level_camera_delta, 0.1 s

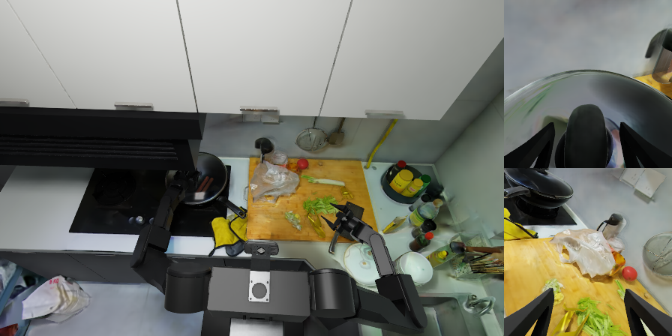R 346 1127 566, -66 26 70, 59 -40 71, 63. L -273 1196 807, 34 27 90, 94 -1 -35, 59. Camera 1368, 1 82 57, 100 -2 0

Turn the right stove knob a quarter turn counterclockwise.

R500500500500500500501 L491494474499500500501
